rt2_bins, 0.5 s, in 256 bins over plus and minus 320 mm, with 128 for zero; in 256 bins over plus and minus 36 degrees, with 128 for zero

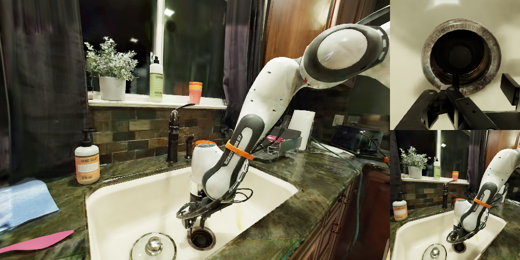R 526 291 -188, 1 1 -100, -6 100 1, 57. Camera 100 608 309, 82 -54 -19, -53 -84 7

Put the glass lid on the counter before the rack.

0 126 176 141 132 103 93 47
